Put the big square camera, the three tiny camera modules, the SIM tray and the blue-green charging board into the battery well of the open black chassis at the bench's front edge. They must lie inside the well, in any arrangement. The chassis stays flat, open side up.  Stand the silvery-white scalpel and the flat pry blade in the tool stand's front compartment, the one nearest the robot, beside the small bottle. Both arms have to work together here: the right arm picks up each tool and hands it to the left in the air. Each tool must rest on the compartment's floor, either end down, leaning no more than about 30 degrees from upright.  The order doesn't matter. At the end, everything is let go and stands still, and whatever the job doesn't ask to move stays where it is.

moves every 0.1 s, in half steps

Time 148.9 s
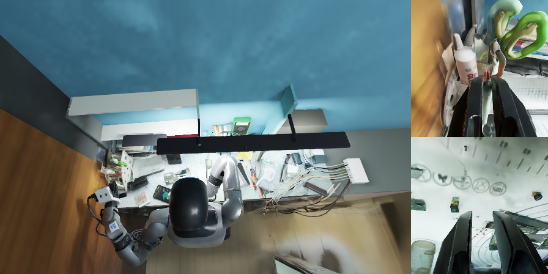C566 R492758289491596526405500469019e522689302 L396716290472533590595499530007e432716217

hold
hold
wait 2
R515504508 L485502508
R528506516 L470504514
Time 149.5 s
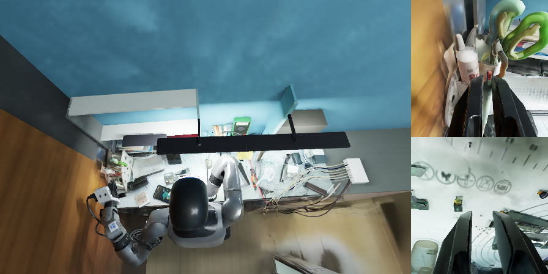C566 R494759290492596526404500471019e524689302 L394716290472533590595500530007e432716218

R534508516 L473512525498500498494
R529508512500498500500 L482518528494500497494
R517510508 L493526525494500497494
R505512505 L496530520494500497494
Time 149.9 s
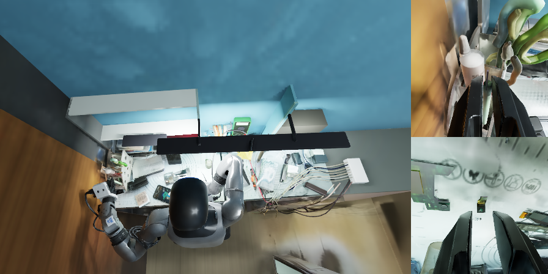C566 R498761293492596527404500471019e528688302 L391719294472536589595499530007e429716221

R500512504 L499534512
R500512502 L499534508496500500494
R500510502e508512499 L501540506
R498510502e508512499 L503548506
